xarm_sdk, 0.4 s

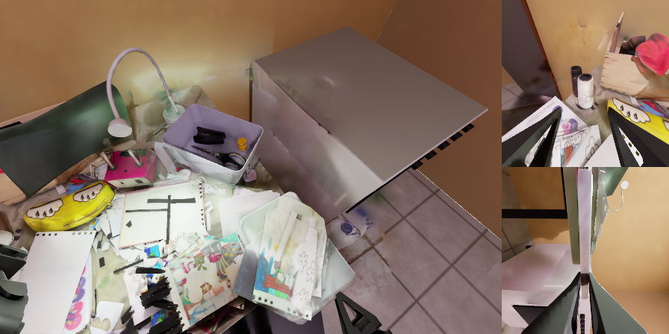R 189 -181 18, 87 50 -4, 4 3 100, 12. L 270 584 117, 50 83 -25, 86 -52 -2, 70. Base. Camera 218 24 565, 50 -1 -86, -1 -100 1
right.set_servo_cartesian([189.3, -181.5, 18.3, 92.5, 0.2, 119.7])
right.set_gripper_position(99)
left.set_servo_cartesian([270.3, 583.7, 116.8, -176.0, -75.2, 55.0])
left.set_gripper_position(592)
base.move(0.0, 0.0, 0.0)

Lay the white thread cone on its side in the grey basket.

right.set_servo_cartesian([189.2, -181.4, 18.2, 92.4, 0.2, 119.8])
right.set_gripper_position(0)
left.set_servo_cartesian([268.5, 588.5, 112.3, -173.8, -74.9, 53.2])
left.set_gripper_position(604)
